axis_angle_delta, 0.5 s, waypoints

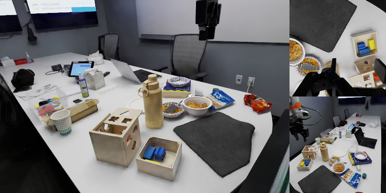R 340 45 424, -2 9 -100, -16 98 9, 66. Camera 68 550 495, 69 -59 -42, -68 -73 -9

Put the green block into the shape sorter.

position: 5.8 -16.3 -10.6; rotation: -0.11 0.00 -0.99 16.3; gripper: 6.2
